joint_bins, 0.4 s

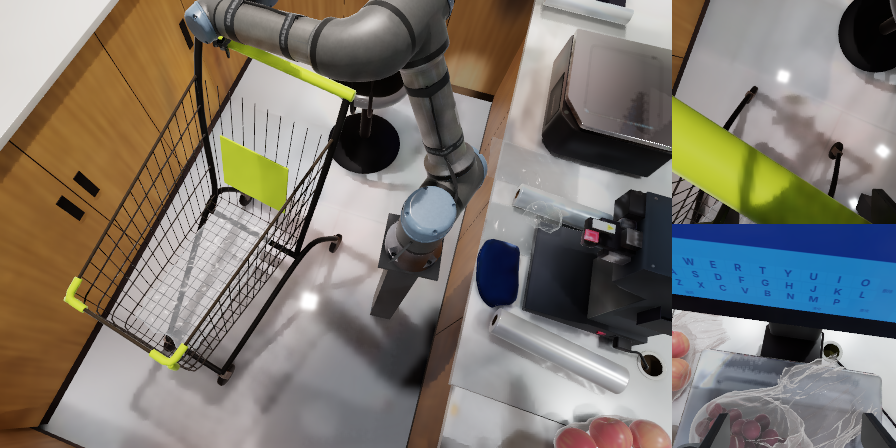R joints -71 -54 -112 -76 81 16, 380 -385 411, 48 1 -88, 1 -100 0, 87. L joints 66 -120 -76 -74 90 47, -575 728 159, 0 0 -100, 95 32 0, 88. Camera -113 -96 1048, -9 39 -92, 97 23 0

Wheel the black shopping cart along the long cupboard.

128 128 128 128 128 128 254 134 124 135 125 128 131 255
